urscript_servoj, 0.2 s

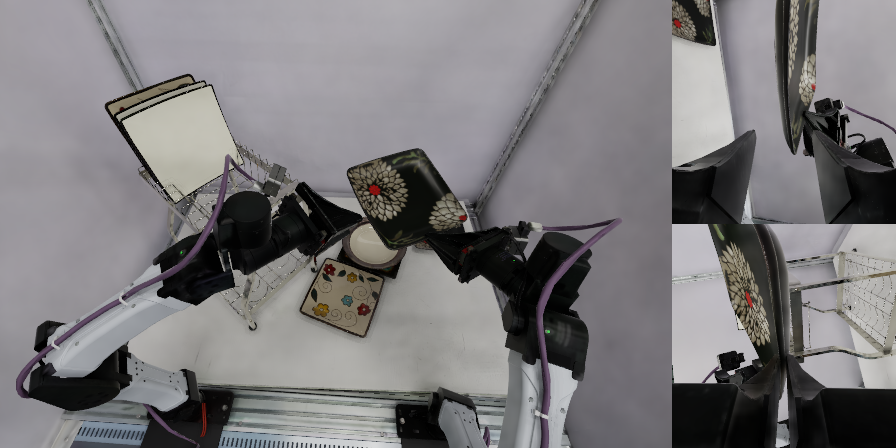R joints -16 54 81 -45 -47 78, 244 -224 435, 83 52 -21, -19 -9 -98, 5. L joints -60 83 104 -30 -16 -72, 240 -58 467, 72 -67 -18, -12 -38 92, 50. Camera -99 -57 874, 64 3 -77, 6 -100 1
servoj([-0.2823, 0.9349, 1.4056, -0.7869, -0.8262, 1.3582]) # right
rq_move(241) # right
servoj([-1.0441, 1.4453, 1.8091, -0.5254, -0.2811, -1.2483]) # left
rq_move(114) # left

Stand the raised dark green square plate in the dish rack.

rq_move(255) # right
servoj([-1.0123, 1.4888, 1.8581, -0.5551, -0.2317, -1.2586]) # left
